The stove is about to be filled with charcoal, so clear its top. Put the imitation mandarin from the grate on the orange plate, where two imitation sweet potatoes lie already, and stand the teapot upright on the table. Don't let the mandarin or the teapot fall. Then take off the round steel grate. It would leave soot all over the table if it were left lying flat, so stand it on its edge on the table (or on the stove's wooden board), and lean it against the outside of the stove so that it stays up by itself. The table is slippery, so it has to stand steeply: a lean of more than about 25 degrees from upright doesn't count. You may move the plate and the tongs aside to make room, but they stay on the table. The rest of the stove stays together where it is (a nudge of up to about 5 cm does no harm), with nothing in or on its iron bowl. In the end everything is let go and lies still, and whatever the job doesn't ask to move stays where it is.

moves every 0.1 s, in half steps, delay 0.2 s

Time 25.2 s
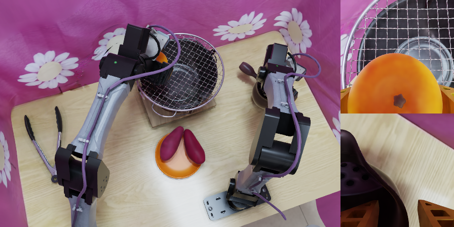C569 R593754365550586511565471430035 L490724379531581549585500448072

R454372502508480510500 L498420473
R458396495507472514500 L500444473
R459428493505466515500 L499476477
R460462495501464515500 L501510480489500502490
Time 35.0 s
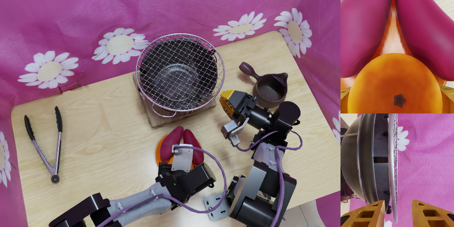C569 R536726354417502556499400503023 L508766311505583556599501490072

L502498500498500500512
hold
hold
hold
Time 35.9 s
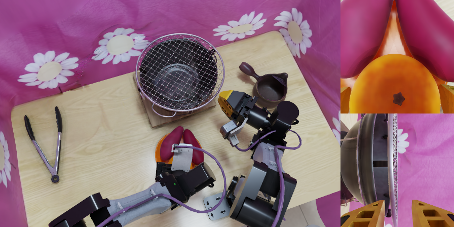C569 R533726353416502554499400503023 L508766311504583556600501490084

R496510528497514497500 L498412463
R500508527497514497500 L497410460
R501508523497514497500 L488424464
R503508521497512497500 L478442470
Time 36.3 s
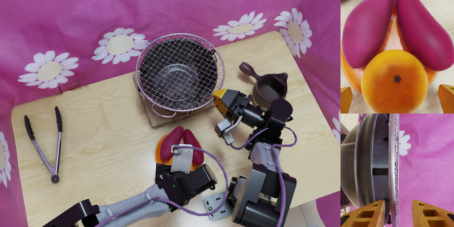C569 R530726355416504555498400503023 L509755308507583556600498490084

R506506518497512497500 L475454476500500508500
R507506516498510498500 L478456481503500507500
R507506516498510498500 L483458484
R505504513498508498500 L489460487
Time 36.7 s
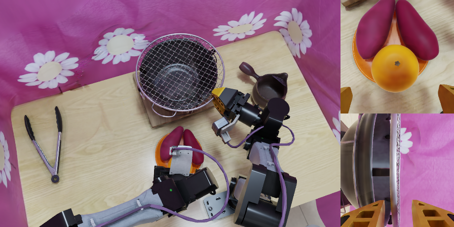C569 R530727356418505557497400504023 L507749304506584554600499491084

R505504513498508498500 L490464490
R506504512498508498500 L490466491
R508504512498508500500 L490466491
R506504512498506500500 L492464492
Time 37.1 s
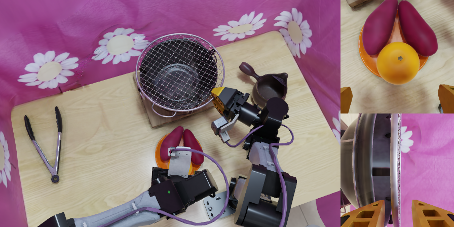C569 R529727357418505557497400504023 L506745303505584554600500491084

R506504512498506500500 L493468494
R506504510 L495474497
R504504509 L495478497
R503502507 L496480499
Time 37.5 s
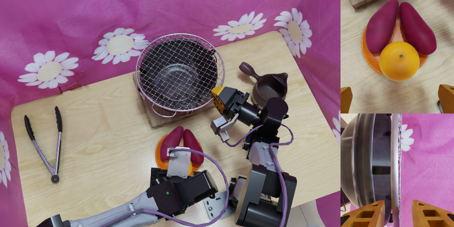C569 R530727358419505559497400505023 L506743302505584554600500491084

R501502504 L496480499506502499500
L498480500506502499500
L498482500
L500488500
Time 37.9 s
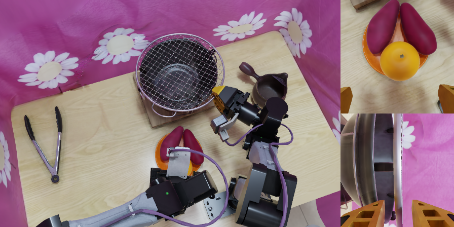C569 R530728358420506560497400506023 L505742302505583555600500491084

hold
hold
hold
hold
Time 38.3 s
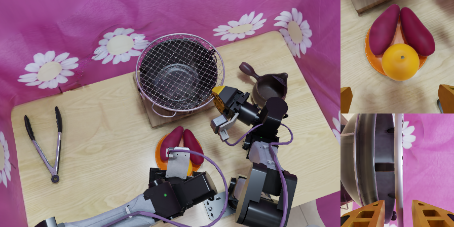C569 R530728358420506560497400506023 L505740302505583556600500491084

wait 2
R502496502502500498477
R502496502502500498477
R502496502502500498492
hold
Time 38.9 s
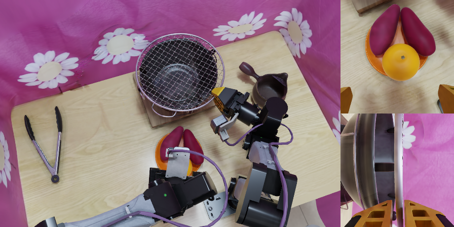C569 R530728359420506560496400505005 L505740302505583556600500491084

hold
hold
R501480496 L482490500
R501462494 L464480498498502500500
R507436485492508506496 L429460498496504501505
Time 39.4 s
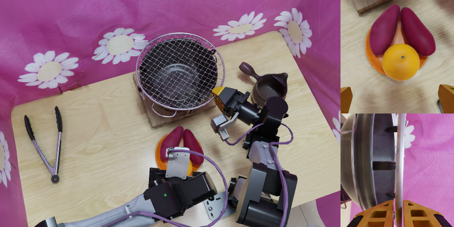C569 R530728359420506560496400505005 L505740302505583556600500491084

R511418478487516511496 L400450496493504503505
R512436476479522518496 L389460493490504506506
R516462483472526524496 L394476486488506509500
R519492490467528527496 L410494481485508513500
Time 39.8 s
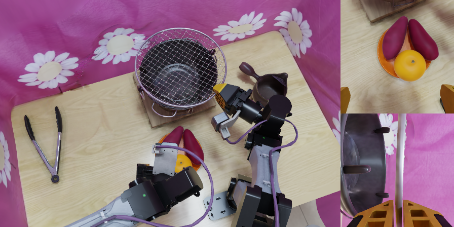C569 R530717357421505562498400505005 L496730303508581559600496491089

R522498495465530527496 L414504482483506512500
R520498492469530526496 L413506484483504511500
R518498492472530524496 L417504485484504507500
R518496492474530525496 L417504485485502505500
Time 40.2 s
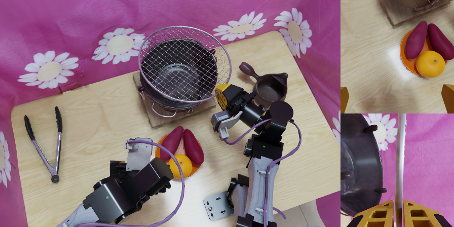C569 R532713354429506570511402519005 L479723303506582557600498493091

R518494494474530525496 L419508486485502505500
R518492494474528525496 L423510488485502503500
R513486495476528523496 L425512489485500503500
R513476495478528524496 L426510491485502501500
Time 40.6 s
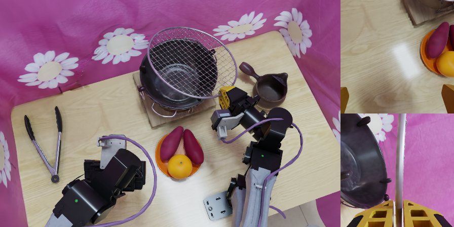C569 R534713353439509579524408529005 L464720304501583555600500499091

R513470495483528521496 L434510493486502499500
R515466497483530521496 L435508495488504497500
R517466498482530523496 L437502498491504496500
R517466498485530521496 L440496501493506494500
